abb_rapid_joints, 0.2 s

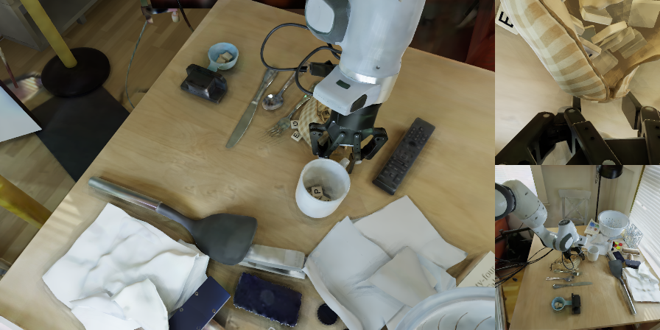R joints 26 45 -12 -110 -8 171 33, 655 173 20, 31 -5 -95, 8 100 -3, 46. Camera 961 -1 596, -47 0 -88, 0 100 0
MoveAbsJ [26.4,44.7,-11.5,-110.5,-8.4,170.6,32.9], vmax, fine, tool0;
g_MoveTo 46.3;

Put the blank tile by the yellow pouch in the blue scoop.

MoveAbsJ [25.0,46.6,-10.2,-108.4,-7.9,171.7,32.5], vmax, fine, tool0;
g_MoveTo 45.3;
